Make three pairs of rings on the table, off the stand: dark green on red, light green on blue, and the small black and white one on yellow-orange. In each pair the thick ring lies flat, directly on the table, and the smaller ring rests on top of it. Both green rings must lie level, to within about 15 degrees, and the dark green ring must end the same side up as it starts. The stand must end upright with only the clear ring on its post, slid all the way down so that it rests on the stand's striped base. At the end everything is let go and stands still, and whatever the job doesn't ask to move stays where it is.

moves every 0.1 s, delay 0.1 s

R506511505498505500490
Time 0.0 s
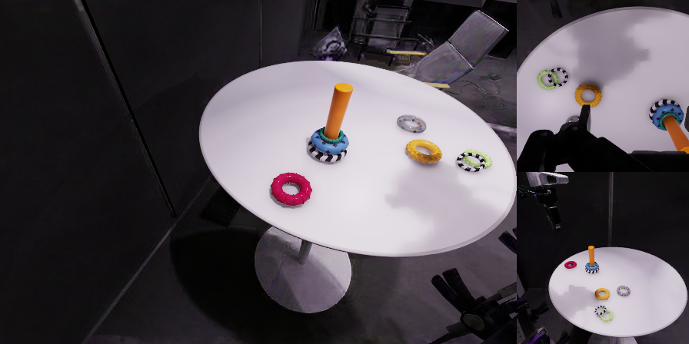C546 R601525335500600508402502480088e654438224

R512522510496510500490
R524543520492520500492
R533560529490527500500
R539572536487532501500
R540579539486535502500
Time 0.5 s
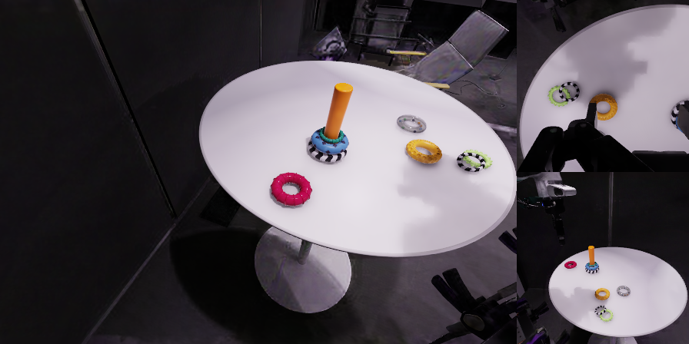C546 R608536339502600501400502498077e651436232

R539580540486536504500
R538579542486537505500
R537577544486537506500
R537576545487537507500
R537577547487537508500
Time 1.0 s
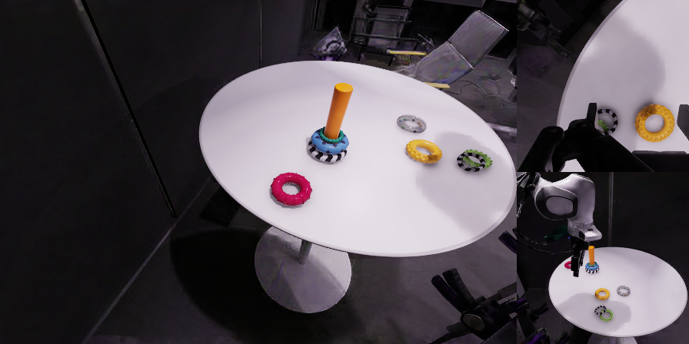C546 R625565351493599485409500541077e646437261

R537578547488537508500
R537578548489536509500
R538578548490536509500
R532567542492530508500
R526555537494525507500
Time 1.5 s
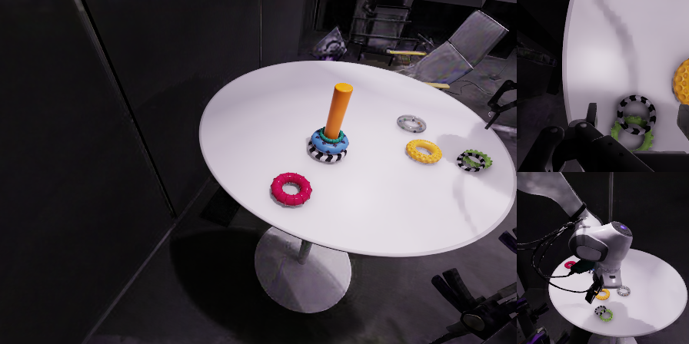C546 R639593364473594478437500578077e647448291

R514534528497515505500
R505516520499508503500
R498503514500504502500
R495497510
R495495508
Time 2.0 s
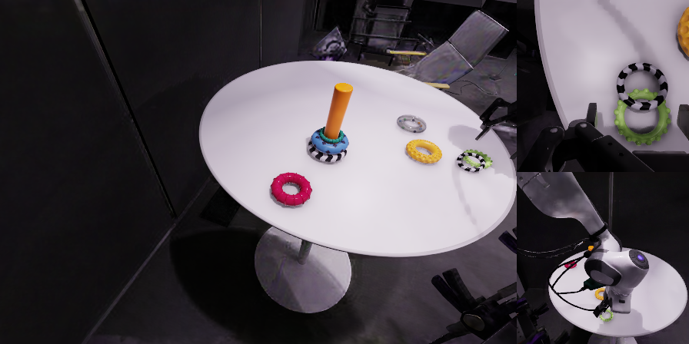C546 R646605370466592479450501587077e650458304

R496496506
R497497503
R497498501
hold
hold
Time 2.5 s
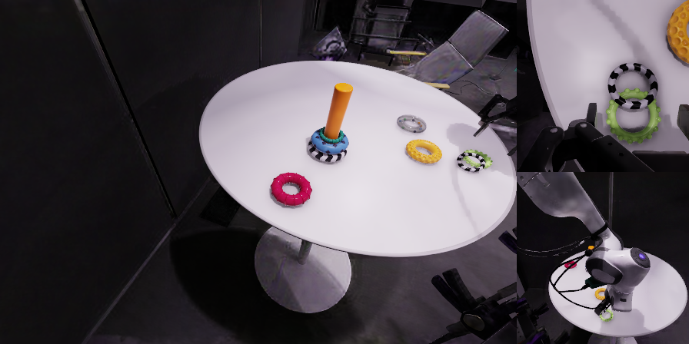C546 R644604372465591480451500587077e650458304

hold
hold
hold
R493507497
R485514494
R480521491
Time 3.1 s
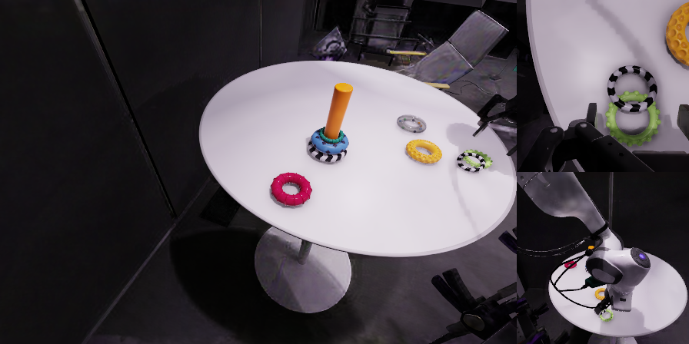C546 R643604371464591480452500588077e650458304

R479527490
R486527492
R493525495502500497500
R500519498502500497500
R503515499502500498500
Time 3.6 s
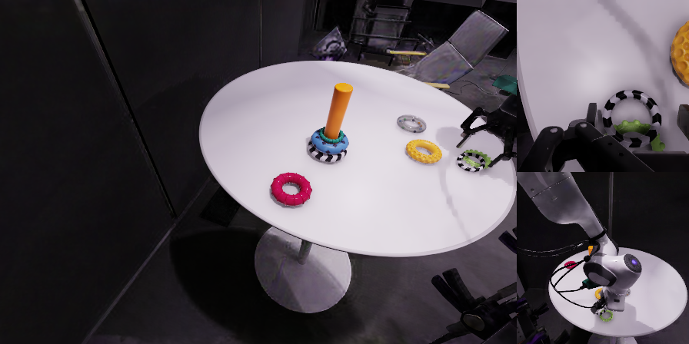C546 R636612369463590478452501587077e648461307

R504509501503499498500
R504506502503499498500
R503504503503499499500
R503503502503499499500
R503503502503499499500
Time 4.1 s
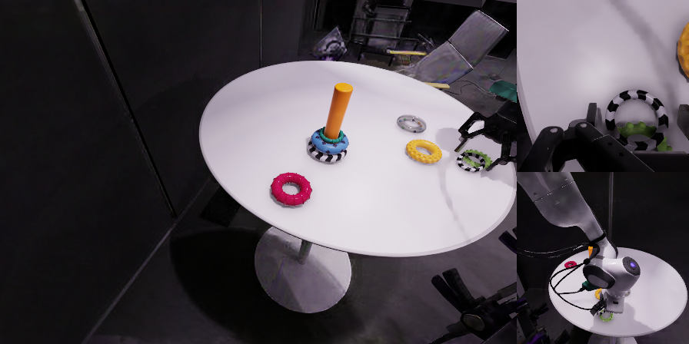C546 R636614368464590478452502588077e648463308

R503503502503499499500
R503503501
R502503499
R501502498
R501501498
